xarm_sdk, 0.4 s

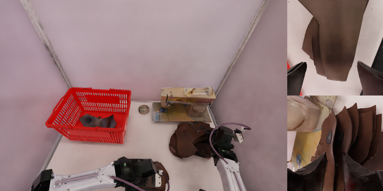R 318 -421 163, 73 -43 -53, -68 -34 -65, 25. L 120 19 123, 21 -23 -95, -97 6 -23, 84. Camera -68 -22 878, 71 -2 -71, -3 -100 0
right.set_servo_cartesian([317.7, -421.4, 163.3, -129.3, -32.5, -96.4])
right.set_gripper_position(245)
left.set_servo_cartesian([119.9, 18.9, 122.7, -166.5, -11.9, -96.6])
left.set_gripper_position(825)

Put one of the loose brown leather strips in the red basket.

right.set_servo_cartesian([317.8, -421.4, 163.1, -129.3, -32.5, -96.4])
right.set_gripper_position(251)
left.set_servo_cartesian([114.7, 15.3, 120.2, -167.2, -13.6, -97.7])
left.set_gripper_position(831)
